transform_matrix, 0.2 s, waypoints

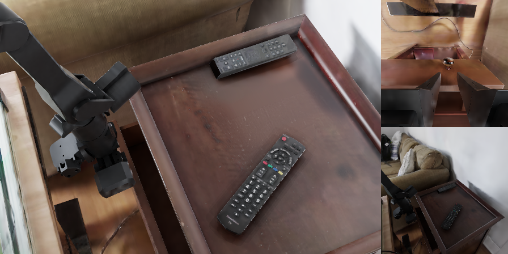R 244 108 212, 16 1 -99, -4 100 1, 26. Camera 236 -339 1013, 18 50 -85, 94 -34 0
matrix: -0.987 -0.036 0.160 0.244 -0.035 0.999 0.011 0.108 -0.160 0.005 -0.987 0.212; gripper: 0.026

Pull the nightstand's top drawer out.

matrix: -0.987 -0.036 0.159 0.250 -0.035 0.999 0.010 0.105 -0.160 0.005 -0.987 0.225; gripper: 0.023
